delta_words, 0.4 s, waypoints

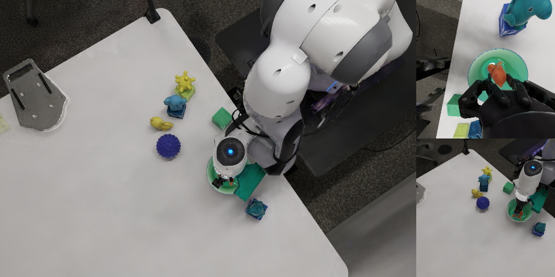R 67 1141 115, 4 100 -5, -62 -1 -78, 48. Camera 1212, 0 98 20, 100 0 0

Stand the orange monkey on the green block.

R left 2 down 4 near 2 tipleft 1 close 48
